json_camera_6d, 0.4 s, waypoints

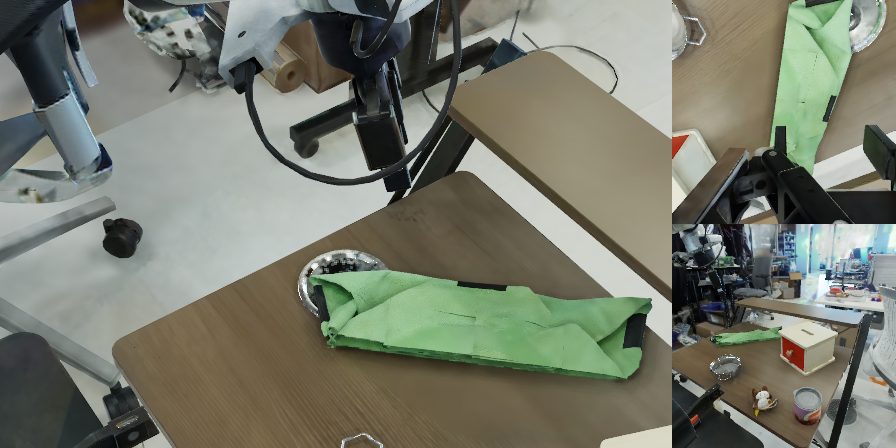R 51 -56 961, 23 75 62, 1 -64 77, 60. Camera 854, 0 -70 -71
{"arm": {"position": [0.051, -0.056, 0.961], "rotation": [-0.972, 0.175, 0.155, 0.007, -0.641, 0.768], "gripper": 0.060}}

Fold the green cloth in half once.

{"done": true}
